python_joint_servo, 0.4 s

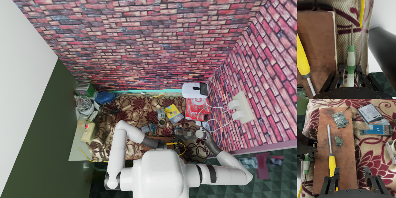R joints -13 64 -20 -111 21 6 50, 263 -152 97, 10 77 -63, 99 -13 0, 43. L joints -74 -1 123 -105 -99 52 31, 151 -72 12, -1 -10 -99, -99 11 0, 21. Camera 46 36 1285, 45 -1 -89, -6 -100 -2
right.servo_j([-0.220, 1.118, -0.354, -1.936, 0.359, 0.098, 0.869])
right.gripper.move(0.043)
left.servo_j([-1.283, -0.014, 2.139, -1.826, -1.725, 0.909, 0.543])
left.gripper.move(0.021)

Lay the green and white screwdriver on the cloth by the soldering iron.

right.gripper.move(0.044)
left.servo_j([-1.301, -0.007, 2.122, -1.852, -1.760, 0.924, 0.566])
